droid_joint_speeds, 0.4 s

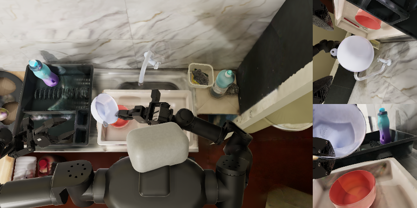R joints -35 -28 65 -113 -140 9 -35, 317 197 151, 9 89 -44, -23 -41 -88, 3. L joints -60 101 -96 -84 119 71 -72, 250 383 226, 43 -90 -9, 35 8 94, 92. Camera 28 -10 1215, 31 1 -95, 1 -100 -1

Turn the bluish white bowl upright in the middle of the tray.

[-0.31, -0.20, -0.07, -0.17, -0.13, 0.19, -0.64, 1.00, 0.18, 0.20, 0.26, 0.16, 0.33, -0.05, 0.63, 0.00]
